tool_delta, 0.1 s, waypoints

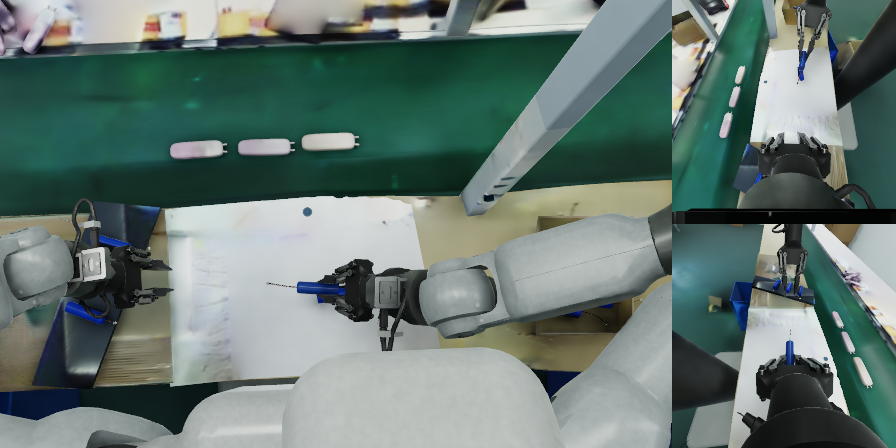R -23 1221 115, -59 80 10, 0 -12 99, 19. L -269 1220 129, 43 90 6, 13 0 -99, 33. Camera 1321, 0 98 18, 100 0 0

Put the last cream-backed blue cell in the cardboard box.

R484503485499501501481 L500500500500500500501
